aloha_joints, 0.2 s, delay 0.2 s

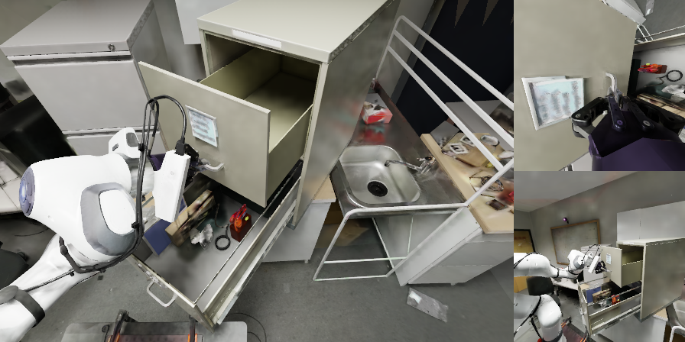R joints -11 -47 -10 -154 -54 155 -37, 442 -197 538, 66 -51 -55, -47 30 -83, 12. Camera 8 -340 1006, 66 1 -75, 0 -100 0
[-0.198, -0.819, -0.177, -2.681, -0.944, 2.703, -0.648, 0.13]

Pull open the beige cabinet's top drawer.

[-0.175, -0.942, -0.160, -2.751, -0.903, 2.624, -0.669, 0.00]
